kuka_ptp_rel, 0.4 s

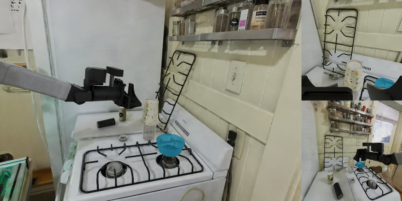R joints 10 96 71 19 0 0, 524 92 233, 98 17 -12, 17 -99 0, 73. Camera 232 -559 482, 47 82 -32, 87 -48 5

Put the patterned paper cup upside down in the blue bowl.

PTP_REL {A1 0.19, A2 9.41, A3 10.38, A4 -0.95, A5 1.72, A6 -0.29}
GRIP(74.0)
